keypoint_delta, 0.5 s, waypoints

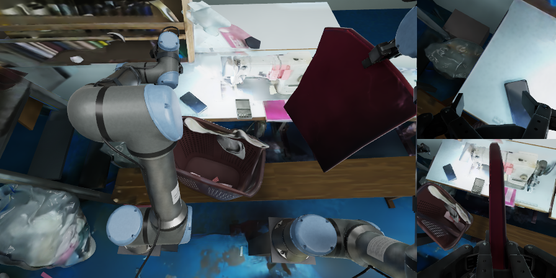R 423 402 452, -18 92 34, 94 6 33, 16. L -203 803 767, -20 94 27, 83 1 56, 88. Camera 978, 0 87 49, 100 0 0

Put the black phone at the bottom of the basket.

R500500500515501505485499495 L608630517470492517491493491
